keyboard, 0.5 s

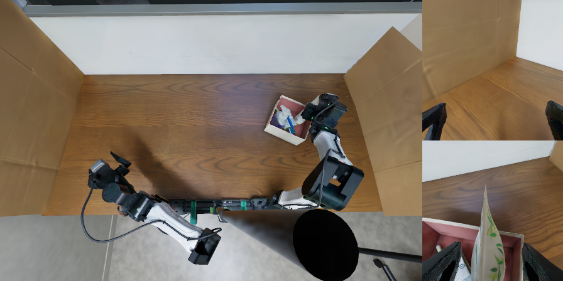R 485 734 421, 26 54 80, 95 0 -31, 56. L -409 667 141, -71 9 70, 70 0 71, 92. Camera 903, 0 95 33, 100 0 0

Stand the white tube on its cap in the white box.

R> a22 r40 s68 e1
